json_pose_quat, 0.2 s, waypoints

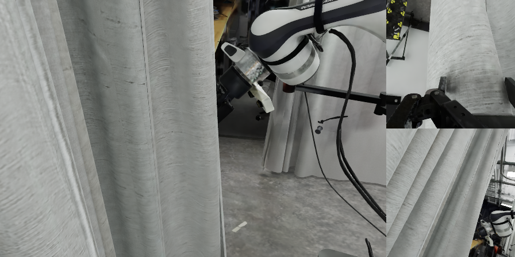R 560 -297 337, 61 36 -71, -51 86 0, 73. Camera 307 372 736, 31 -80 -51, -93 -36 0
{"arm": {"position": [0.560, -0.297, 0.337], "rotation": [0.370, -0.244, 0.891, 0.099], "gripper": 0.073}}

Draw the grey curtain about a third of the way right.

{"arm": {"position": [0.573, -0.368, 0.337], "rotation": [0.367, -0.253, 0.889, 0.102], "gripper": 0.034}}
